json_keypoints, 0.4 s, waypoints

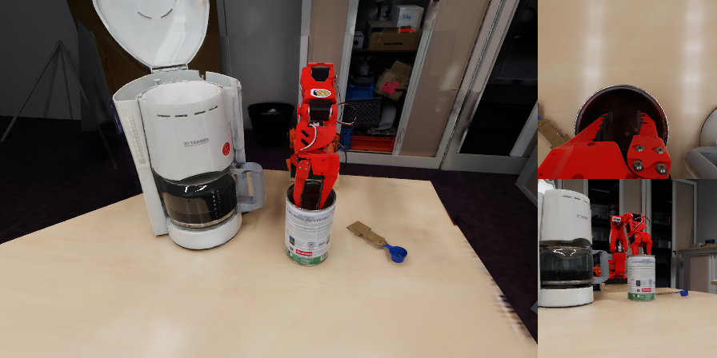R 228 -1 123, 35 2 -94, 7 -100 1, 25. Camera 631 7 453, -81 -15 -57, -17 99 -2
{"arm": {"points": [185.6, -3.2, 235.3, 226.2, 21.5, 122.9, 229.5, -23.0, 123.2]}}

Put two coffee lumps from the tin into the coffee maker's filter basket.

{"arm": {"points": [203.1, -7.3, 208.6, 239.9, 17.2, 94.8, 243.4, -27.8, 95.2]}}
